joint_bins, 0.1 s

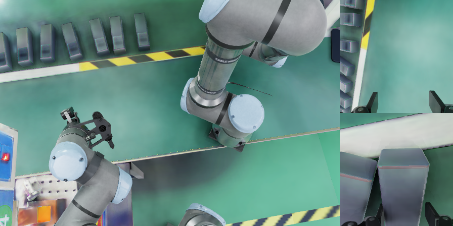R joints 2 -82 148 -179 -80 -202, 193 -668 35, 18 -38 -91, 90 43 0, 58. L joints -96 -82 -131 -28 73 118, 456 0 204, 42 -33 -84, -66 52 -54, 70. Camera 107 63 1045, 12 -25 -96, -90 -44 0

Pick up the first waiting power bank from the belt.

128 130 128 126 128 128 166 128 128 128 128 128 128 204
